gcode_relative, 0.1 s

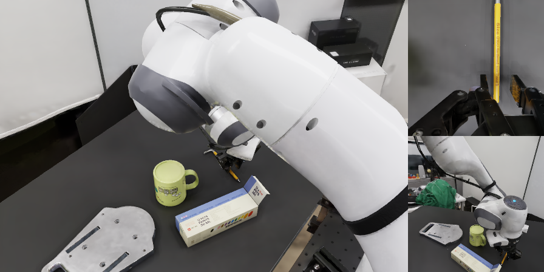R 460 -327 34, 24 -9 -97, -39 -92 -1, 33. Camera 58 344 851, 45 -59 -67, -80 -60 0

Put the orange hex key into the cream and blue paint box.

G91 G1 X0.0 Y0.0 Z0.0 A0.0 B0.0 C0.0 S33.7
